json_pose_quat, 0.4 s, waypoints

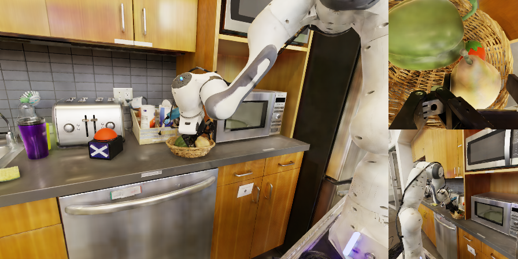R 565 91 213, 28 -53 -80, -26 -84 47, 72. Camera -36 607 500, 76 -59 -28, -60 -80 4
{"arm": {"position": [0.565, 0.091, 0.213], "rotation": [0.266, 0.945, -0.087, 0.172], "gripper": 0.072}}

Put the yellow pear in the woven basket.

{"arm": {"position": [0.558, 0.103, 0.270], "rotation": [0.260, 0.947, -0.086, 0.167]}}
